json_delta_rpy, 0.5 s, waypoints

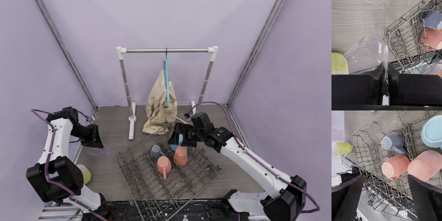R 259 -60 234, 43 61 -67, 19 -78 -59, 88. L 274 337 202, 21 -40 -89, 5 -91 42, 7. Camera -90 10 851, 68 -3 -73, -4 -100 0

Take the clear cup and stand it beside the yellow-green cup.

{"right": {"position": {"x": -11.5, "y": -21.8, "z": -29.1}, "rotation": {"roll": -20.7, "pitch": 1.3, "yaw": 1.7}, "grip": 1.00}, "left": {"position": {"x": -10.6, "y": 74.5, "z": -28.5}, "rotation": {"roll": 14.8, "pitch": 2.7, "yaw": -2.3}, "grip": 0.00}}
